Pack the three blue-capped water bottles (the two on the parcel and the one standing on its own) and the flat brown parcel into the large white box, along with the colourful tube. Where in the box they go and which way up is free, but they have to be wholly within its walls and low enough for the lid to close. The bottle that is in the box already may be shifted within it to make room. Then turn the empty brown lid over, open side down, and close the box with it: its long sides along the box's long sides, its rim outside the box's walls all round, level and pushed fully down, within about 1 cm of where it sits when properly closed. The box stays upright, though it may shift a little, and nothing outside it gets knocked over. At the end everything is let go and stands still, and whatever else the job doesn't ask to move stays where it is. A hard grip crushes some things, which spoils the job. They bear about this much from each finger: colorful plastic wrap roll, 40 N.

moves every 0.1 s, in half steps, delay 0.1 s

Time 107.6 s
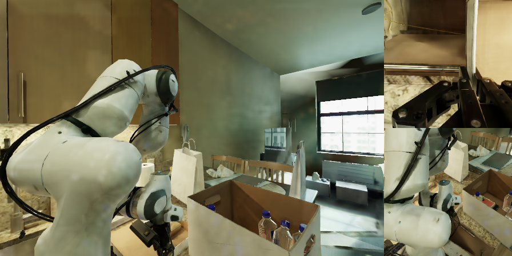C500 R467631400500600501429500570006e460463381

R514492465
R510492469
R506492472
R505492474
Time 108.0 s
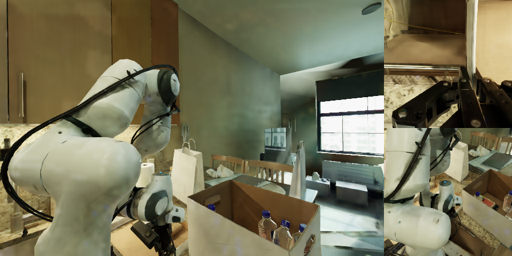C500 R468631399500600501429500570006e461463381

R503492475
R503492475
R502492477
R499492482
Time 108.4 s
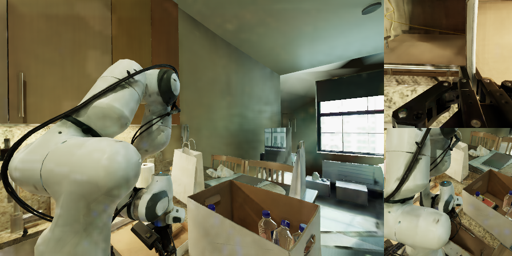C500 R469631397501600500428500569006e462463381

R498492490
R496492498
R497492503
R497492507
